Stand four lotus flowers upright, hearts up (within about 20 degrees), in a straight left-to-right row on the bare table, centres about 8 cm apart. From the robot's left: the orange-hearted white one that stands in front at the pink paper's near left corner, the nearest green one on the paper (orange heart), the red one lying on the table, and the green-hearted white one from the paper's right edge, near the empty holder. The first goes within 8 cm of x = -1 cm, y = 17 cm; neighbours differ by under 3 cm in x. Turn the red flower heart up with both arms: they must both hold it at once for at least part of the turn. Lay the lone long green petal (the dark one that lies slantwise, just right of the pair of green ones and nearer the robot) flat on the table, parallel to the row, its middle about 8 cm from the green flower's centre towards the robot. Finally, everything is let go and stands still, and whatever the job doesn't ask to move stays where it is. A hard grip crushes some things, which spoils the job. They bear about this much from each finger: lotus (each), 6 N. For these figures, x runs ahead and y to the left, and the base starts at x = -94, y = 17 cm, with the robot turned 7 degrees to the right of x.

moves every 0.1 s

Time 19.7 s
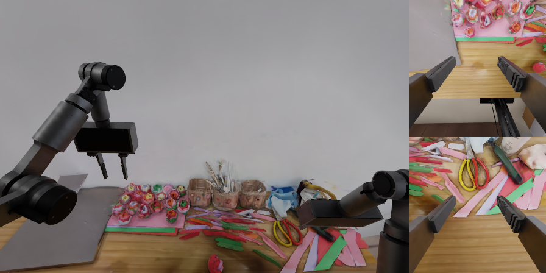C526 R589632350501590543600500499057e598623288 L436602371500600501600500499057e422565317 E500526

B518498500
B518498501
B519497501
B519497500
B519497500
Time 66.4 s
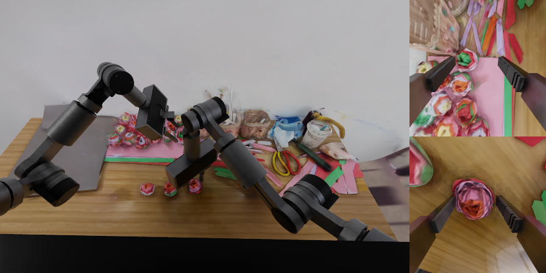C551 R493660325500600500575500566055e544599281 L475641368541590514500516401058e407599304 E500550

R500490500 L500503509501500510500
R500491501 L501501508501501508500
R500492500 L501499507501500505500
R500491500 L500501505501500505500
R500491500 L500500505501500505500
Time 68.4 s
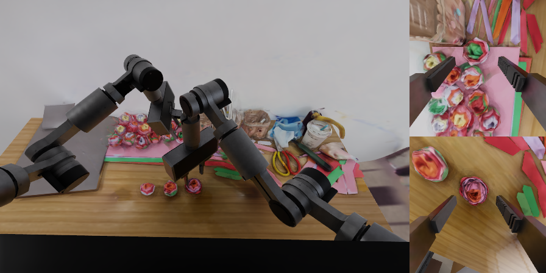C551 R493648325500600500575500566055e542594283 L475643374522596517497518402058e416590309 E500550

R500498500
hold
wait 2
R501499501500500501500e502502500
R505499505499500504500e508507502
R512500510499500507500e517514505
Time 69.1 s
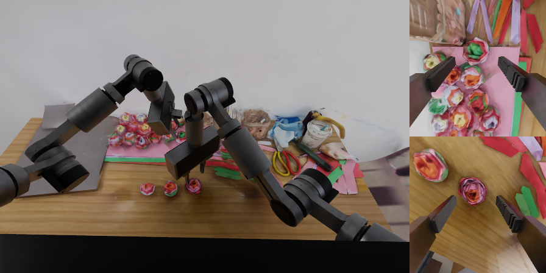C551 R494648326496600499575503566055e545596283 L475643374522596517497518402058e416590309 E500550

R520501514499501510500e526521506
R529502516500500511500e533526505
R538502517501500512500e539529503
R547502516503499512500e545532499
R555503512506498510500e549533494
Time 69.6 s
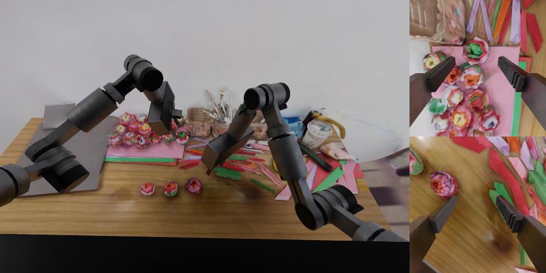C551 R513648334476597503572516568055e564610284 L475643374522596517497518402058e416590309 E500550

R559504505507498507500e550531489
R563504498508496504500e552529485
R561503492509495502500e551525481
R557503487510494500500e548521479
R550503485509494497500e542516479
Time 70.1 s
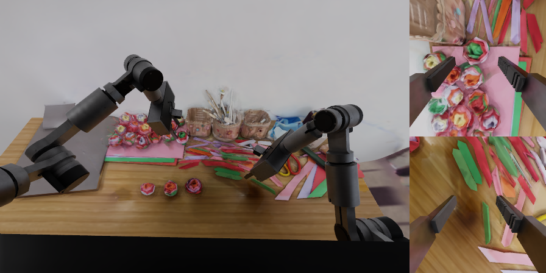C551 R543649331470594517564507576055e588624275 L475643374522596517497518402058e416590309 E500550

R541502484507494496500e535511481
R530501486505495497500e526507485
R518501490503497498500e515504490
R507500496e506501496
hold
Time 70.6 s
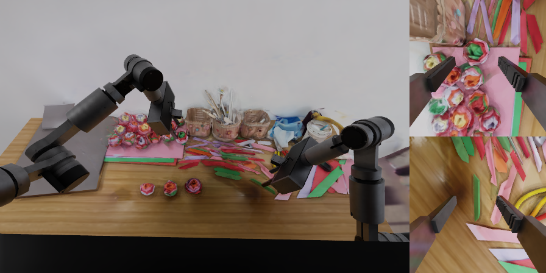C551 R554650326473594521560500580055e598627269 L475643374522596517497518402058e416590309 E500550

hold
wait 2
L501505500
L503511501499500501500
L504513502
L504512502
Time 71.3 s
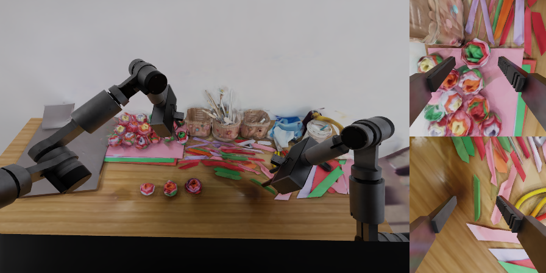C551 R554650326473594521560500580055e598627269 L476648374521596516497517402058e418590309 E500550

L504513502
L503514501
L503513502
L503513502
L504513502
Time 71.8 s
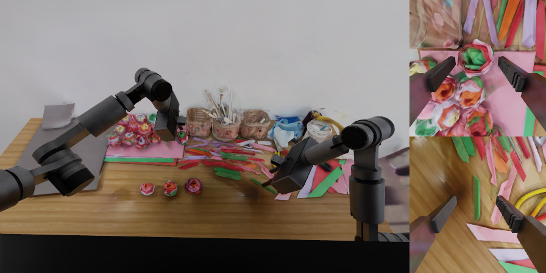C551 R554650326473594521560500580055e598627269 L478655376521596516497517402058e420591308 E500550

L503512502
L503511502
L502506501
L501502500500500500495
L500501500500500500495
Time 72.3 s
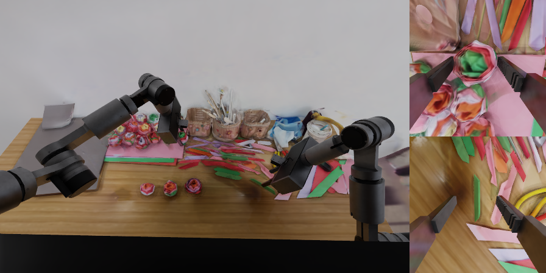C551 R554650326473594521560500580055e598627269 L479659376521596516497517402056e421591307 E500550

L500500500500500500495
L500500500500500500495
L500500500500500500495
L500499500500500500495
L500499500500500500495
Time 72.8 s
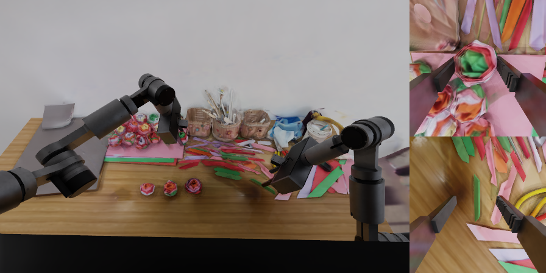C551 R554650326473594521560500580055e598627269 L479659376521596516497517402048e421591307 E500550

L500500500500500500495
L500500500500500500495
L500499500500500500495
L500497499
L500495499
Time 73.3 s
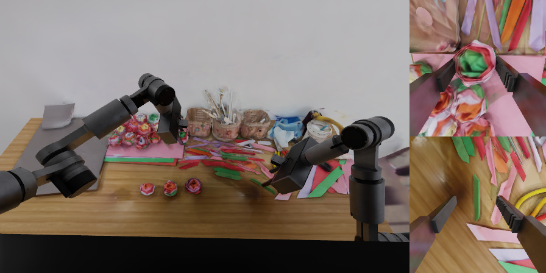C551 R554650326473594521560500580055e598627269 L479658376522596516496518402046e421591307 E500550

L500490498500500501509
L500487497
L501485498
L501486498
L501486497
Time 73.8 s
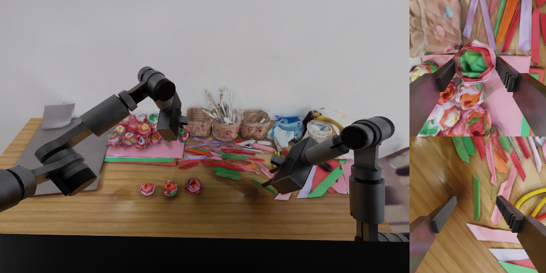C551 R554650326473594521560500580055e598627269 L480652375521597516496518402046e421590308 E500550

L500486497
L501490498
L500495500
hold
hold
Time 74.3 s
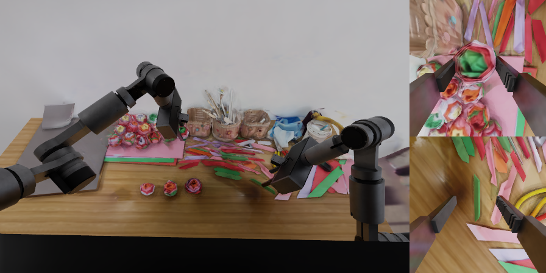C551 R554650326473594521560500580055e598627269 L480649374521596516496518402046e422590307 E500550

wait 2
L508505489e504507496
L528517462499501503500e516521486
L550526432499503505500e530534473
L566520411500503503500e539540462
L567507407500500498500e539538457
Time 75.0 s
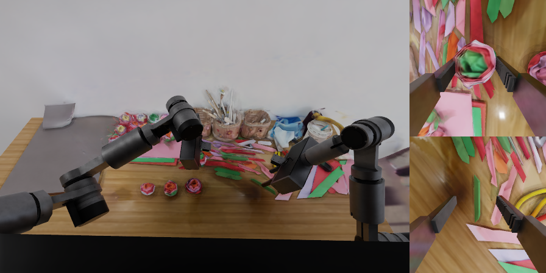C551 R554650326473594521560500580055e598627269 L501656344517597516494517402046e432603297 E500550

L556494420500498495500e533528460
L535491449500498495500e522516473
L514495479e508506488
L502499496
hold
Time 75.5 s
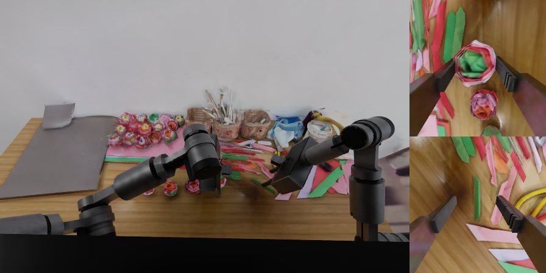C551 R554650326473594521560500580055e598627269 L514654326522596516496517402046e440610286 E500550

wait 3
L501505501
L501511501501500501500
L500514501
L500508500e507507487
Le510506486
